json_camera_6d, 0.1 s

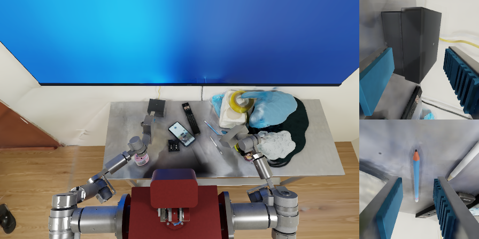R 252 89 1366, -39 -2 92, -74 60 -30, 30. L -162 -16 1374, 9 -61 79, 5 -79 -61, 46. Camera 1311, 1 -44 -90
{"right": {"position": [0.252, 0.089, 1.366], "rotation": [0.543, 0.801, 0.251, -0.743, 0.598, -0.300], "gripper": 0.030}, "left": {"position": [-0.162, -0.016, 1.374], "rotation": [-0.995, -0.093, 0.046, 0.046, -0.790, -0.611], "gripper": 0.046}}

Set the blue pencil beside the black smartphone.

{"right": {"position": [0.254, 0.089, 1.367], "rotation": [0.540, 0.803, 0.253, -0.745, 0.596, -0.299], "gripper": 0.030}, "left": {"position": [-0.163, -0.013, 1.376], "rotation": [-0.994, -0.096, 0.046, 0.048, -0.791, -0.610], "gripper": 0.046}}
